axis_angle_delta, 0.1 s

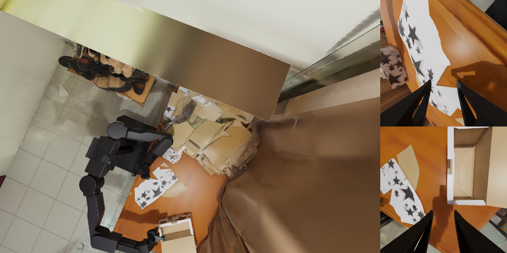R 549 -403 220, 20 21 -96, 57 -82 -7, 41. L 289 -103 43, 39 -48 -79, -50 61 -62, 51. Camera 500 344 1629, -3 7 -100, 92 39 0

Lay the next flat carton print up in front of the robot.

right position: 0.0 0.2 0.0; rotation: 0.17 0.18 0.97 0.2; gripper: 4.2
left position: -1.0 1.3 5.3; rotation: -0.04 -0.02 -1.00 5.6; gripper: 5.2
